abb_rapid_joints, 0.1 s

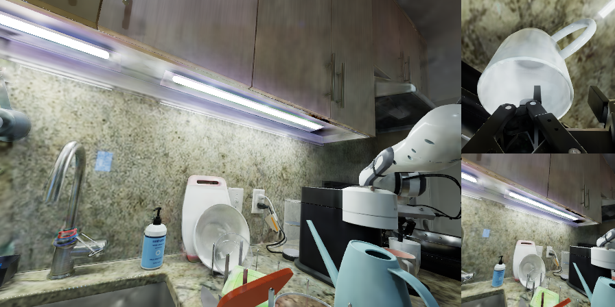R joints 0 74 -67 -82 71 127 -10, 522 -570 104, 9 -27 -96, 92 39 -2, 54. Camera 492 490 292, 67 -73 14, -74 -66 9
MoveAbsJ [0.2,74.5,-67.3,-82.4,71.5,126.7,-10.5], vmax, fine, tool0;
g_MoveTo 54.0;

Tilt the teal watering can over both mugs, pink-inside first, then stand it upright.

MoveAbsJ [13.6,69.8,-75.0,-95.6,65.9,123.8,-6.3], vmax, fine, tool0;
g_MoveTo 54.1;
